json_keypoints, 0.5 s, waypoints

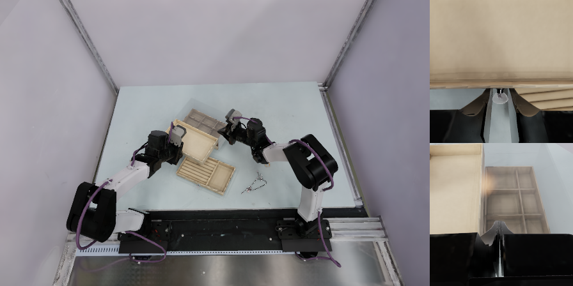R 390 5 121, 55 82 -16, 83 -55 3, 0. L 306 183 79, 64 -38 -67, -52 -86 0, 18. Camera -177 4 972, 51 2 -86, -1 -100 -3
{"right": {"points": [324.6, -93.3, 140.4, 382.1, 10.7, 120.8, 398.7, -0.3, 121.5]}, "left": {"points": [229.5, 229.0, 159.0, 296.3, 166.7, 78.9, 316.0, 199.3, 79.1]}}

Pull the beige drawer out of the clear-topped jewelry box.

{"right": {"points": [321.4, -93.7, 135.4, 374.4, 12.1, 112.6, 391.4, 1.6, 112.6]}, "left": {"points": [231.2, 228.4, 160.5, 304.4, 173.4, 82.4, 314.7, 190.5, 82.6]}}
